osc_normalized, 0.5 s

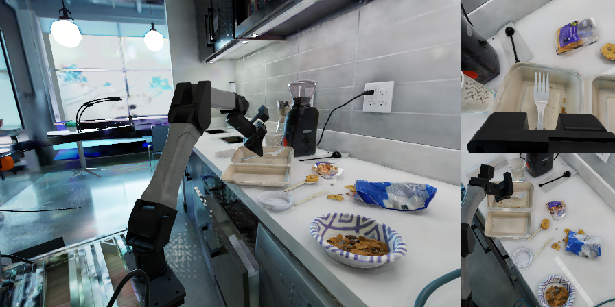R 519 205 63, 67 -32 -67, -63 -72 -29, 7. Camera -103 -444 283, 58 78 -23, 80 -60 -4

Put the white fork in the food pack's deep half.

[-0.001, 0.000, -0.044, -0.012, 0.021, 0.000, 1.00]
